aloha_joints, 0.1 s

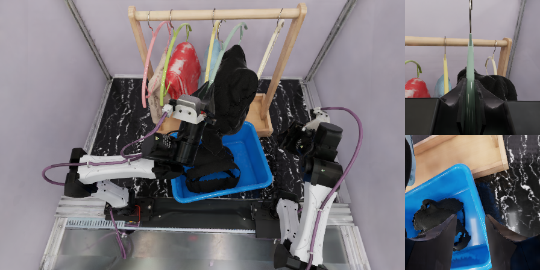R joints -16 38 59 -56 -22 13, 198 -287 285, 84 14 -52, -8 -92 -39, 40. L joints -83 81 78 56 -52 40, 190 -17 551, 83 -27 49, -35 -93 8, 11. Camera -194 -18 972, 50 3 -87, 3 -100 -1
[-1.445, 1.416, 1.354, 0.971, -0.909, 0.702, 0.13, -0.279, 0.656, 1.036, -0.979, -0.376, 0.230, 0.45]

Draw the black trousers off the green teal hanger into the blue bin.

[-1.604, 1.188, 1.310, 0.544, -0.934, 0.638, 0.00, -0.279, 0.656, 1.036, -0.979, -0.376, 0.230, 0.45]
